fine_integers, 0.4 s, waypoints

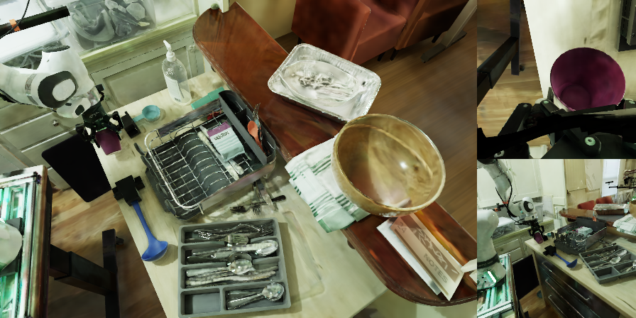R 353 278 71, 5 -25 -97, 98 18 0, 67. Camera 636 -406 960, 13 49 -86, 97 -25 1
35334,27752,7134,18748,22557,-2346,6725

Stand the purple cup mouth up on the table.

34299,26053,8022,21192,24898,2051,2666
